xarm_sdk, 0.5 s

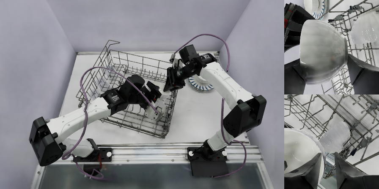R 294 -90 210, 12 57 -81, 20 -82 -54, 27. L 248 -22 238, 26 -79 -55, -47 39 -79, 63. Camera -111 43 856, 50 0 -87, -1 -100 0
right.set_servo_cartesian([293.6, -90.3, 210.5, -146.2, -12.4, 5.7])
right.set_gripper_position(262)
left.set_servo_cartesian([248.0, -21.9, 238.0, -124.7, -15.6, -151.3])
left.set_gripper_position(605)

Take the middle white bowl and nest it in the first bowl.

right.set_servo_cartesian([293.3, -86.6, 213.2, -145.7, -13.5, 5.9])
right.set_gripper_position(0)
left.set_servo_cartesian([246.9, -20.9, 238.3, -124.7, -16.0, -151.3])
left.set_gripper_position(232)
